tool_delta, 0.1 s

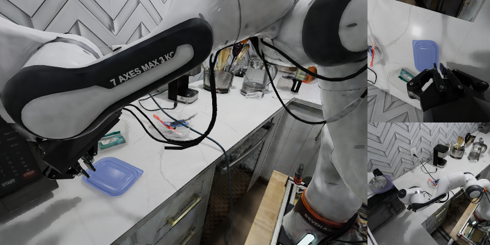R -229 358 329, 12 97 23, -43 26 -86, 18. Camera 446, 3 52 86, 100 -5 0

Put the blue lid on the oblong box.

R500504509500500500499
